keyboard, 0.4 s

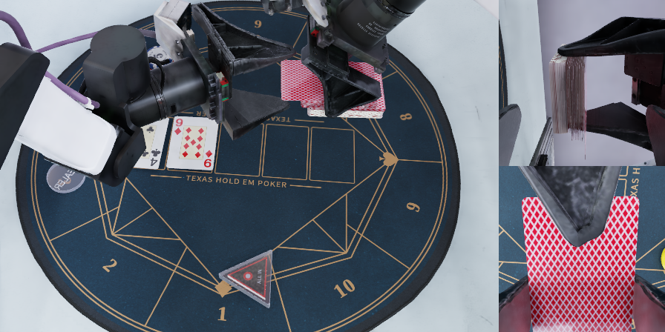R 92 588 512, -56 83 -1, 2 2 100, 63. L 32 582 519, 89 3 46, 3 -100 -1, 85. Camera 731, 0 83 56, 100 0 0

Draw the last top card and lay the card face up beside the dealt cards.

R> s1 x6 L> d1 r1
